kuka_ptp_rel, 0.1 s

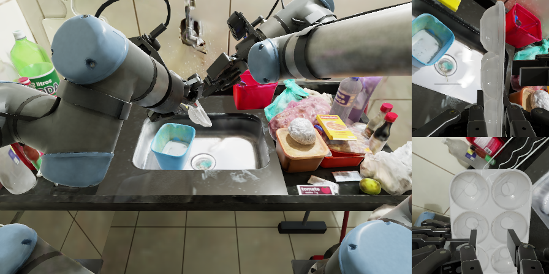R joints -62 -85 -122 -46 146 -13, 357 -20 292, -24 81 -54, 64 -28 -71, 36. L joints -116 -58 -140 -27 92 -52, 306 13 282, 64 -29 -71, 23 -81 53, 19. Camera -155 -36 613, 73 2 -68, 1 -100 -2

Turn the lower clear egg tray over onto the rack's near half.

L: PTP_REL {A1 0.00, A2 -0.52, A3 0.06, A4 -0.03, A5 0.74, A6 0.47}
L: GRIP(0.0)
